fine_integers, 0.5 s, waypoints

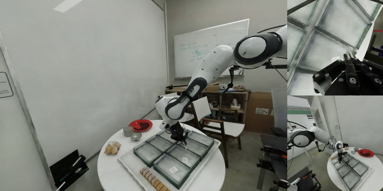R 570 -102 115, -43 -12 -89, -87 -21 45, 2. Camera 400 572 628, 55 -80 -24, -83 -55 -9
57028,-10214,11463,21523,-16943,-3820,178

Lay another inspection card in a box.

54831,-18438,8533,21504,-13565,-4625,0
